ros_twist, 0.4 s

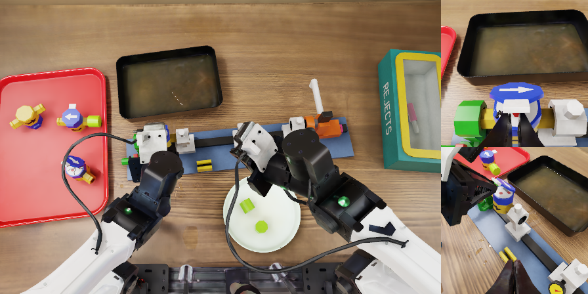R 239 3 211, 46 71 -53, 84 -55 0, 2. L 292 172 133, 86 10 -50, 12 -99 0, 7. Camera 24 35 906, 31 0 -95, -1 -100 0

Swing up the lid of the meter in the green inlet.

right_twist: {linear: {x: 0.000, y: 0.000, z: 0.000}, angular: {x: 0.00, y: 0.00, z: 0.00}}
right_gripper: {position: 0.001}
left_twist: {linear: {x: 0.052, y: 0.004, z: 0.013}, angular: {x: -0.01, y: -0.03, z: -0.01}}
left_gripper: {position: 0.007}
